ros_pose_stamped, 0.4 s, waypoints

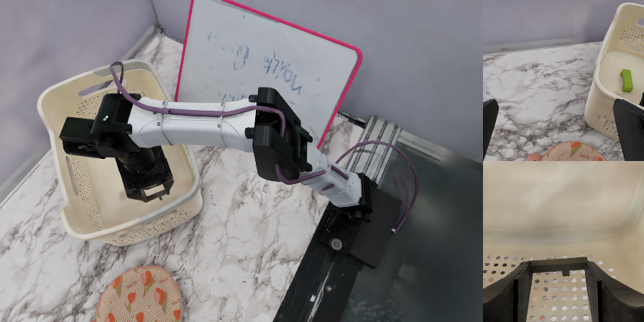R 402 -102 107, 6 -1 -100, -61 -79 -3, 44. L 311 184 381, 96 -28 -6, -27 -96 11, 92. Camera 136 -8 754, 19 -35 -92, -87 -49 1
right_pose: {position: {x: 0.4019, y: -0.1017, z: 0.1069}, orientation: {x: -0.946, y: 0.322, z: -0.031, w: 0.006}}
right_gripper: {position: 0.0436}
left_pose: {position: {x: 0.3111, y: 0.1840, z: 0.3811}, orientation: {x: 0.724, y: -0.061, z: 0.674, w: 0.134}}
left_gripper: {position: 0.0918}

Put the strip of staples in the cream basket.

right_pose: {position: {x: 0.4137, y: -0.1001, z: 0.0511}, orientation: {x: -0.950, y: 0.311, z: -0.034, w: -0.019}}
right_gripper: {position: 0.0405}
